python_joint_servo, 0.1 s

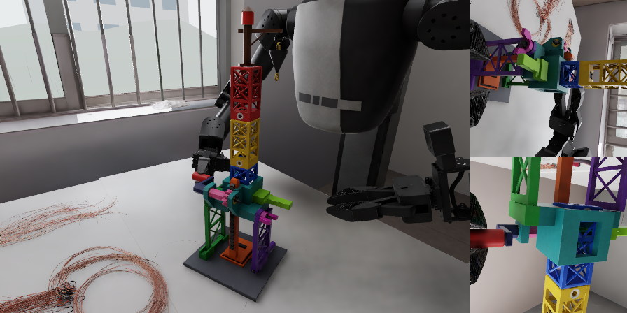R joints -1 -43 33 -93 72 -18 -40, 419 -79 187, 59 78 22, -25 -9 97, 20. L joints 18 94 -50 -121 38 -40 4, 262 176 178, 52 -80 -31, -84 -54 0, 30. Camera 712 435 479, -57 -73 -38, -79 61 1
right.servo_j([-0.012, -0.750, 0.576, -1.628, 1.265, -0.313, -0.694])
right.gripper.move(0.020)
left.servo_j([0.308, 1.649, -0.878, -2.107, 0.658, -0.698, 0.063])
left.gripper.move(0.030)

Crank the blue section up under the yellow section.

right.servo_j([-0.031, -0.728, 0.592, -1.579, 1.281, -0.318, -0.715])
right.gripper.move(0.007)
